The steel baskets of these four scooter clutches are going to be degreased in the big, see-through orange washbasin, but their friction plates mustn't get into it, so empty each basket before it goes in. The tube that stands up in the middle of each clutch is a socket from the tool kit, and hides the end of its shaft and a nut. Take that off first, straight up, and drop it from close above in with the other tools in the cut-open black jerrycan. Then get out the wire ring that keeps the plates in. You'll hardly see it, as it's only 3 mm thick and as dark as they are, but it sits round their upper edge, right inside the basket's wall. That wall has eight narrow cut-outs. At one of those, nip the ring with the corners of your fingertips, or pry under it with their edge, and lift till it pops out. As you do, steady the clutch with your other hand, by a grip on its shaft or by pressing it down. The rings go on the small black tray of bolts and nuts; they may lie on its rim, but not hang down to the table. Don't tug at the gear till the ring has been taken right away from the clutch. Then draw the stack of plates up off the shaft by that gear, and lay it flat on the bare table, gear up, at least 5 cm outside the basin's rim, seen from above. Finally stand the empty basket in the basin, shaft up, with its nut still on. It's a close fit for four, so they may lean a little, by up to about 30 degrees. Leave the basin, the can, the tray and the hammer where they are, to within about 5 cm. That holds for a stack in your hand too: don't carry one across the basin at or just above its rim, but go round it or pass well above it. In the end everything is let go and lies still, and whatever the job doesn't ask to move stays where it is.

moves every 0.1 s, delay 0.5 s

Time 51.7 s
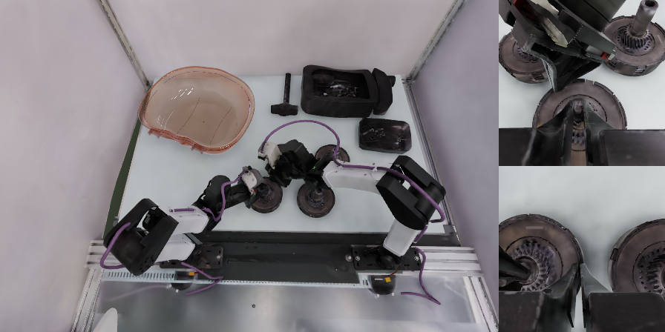C563 R508732354431567529540502592004 L506722349586524546548497412009

R496504504 L496506503498496501492
R499515501 L496506503498496501492
R499515501 L496505503498496501492
R500515499 L496505503498496501492
R501512496498500498496 L496505503498496501492
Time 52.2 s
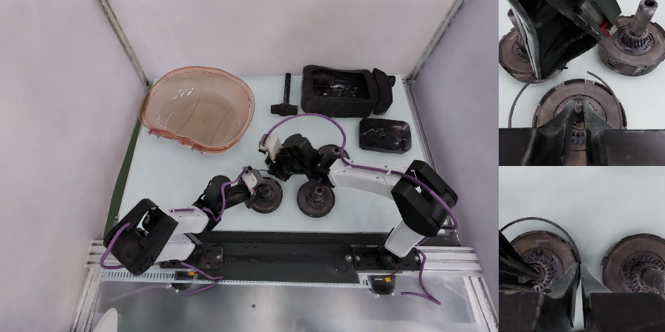C563 R505720357427559534541498591004 L506722349586524545547497412009

R502508495 L495506503498496501492
R502506495 L495506503498496501492
R502506496 L496506503498496501492
R501504496 L496505503498496501492
R501502498 L496506503498496501492
